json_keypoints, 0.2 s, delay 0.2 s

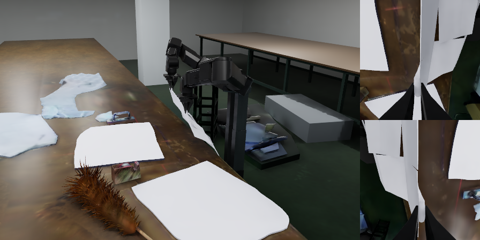R 363 -226 255, 5 -1 -100, 100 -9 5, 9. L 400 159 224, 5 0 -100, -99 10 -5, 8. Base. Camera 983 1736 787, -31 -89 -34, -95 33 0
{"right": {"points": [357.6, -225.6, 374.5, 348.9, -225.2, 254.0, 377.4, -227.7, 255.3]}, "left": {"points": [394.6, 159.2, 344.0, 385.9, 160.4, 223.5, 414.2, 157.4, 224.8]}, "base": [0.0, 0.0, 0.000]}

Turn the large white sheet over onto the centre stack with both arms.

{"right": {"points": [357.4, -226.2, 374.5, 350.7, -225.7, 254.0, 375.1, -227.8, 255.2]}, "left": {"points": [394.3, 159.6, 341.2, 386.4, 160.3, 220.9, 410.2, 157.7, 221.7]}}
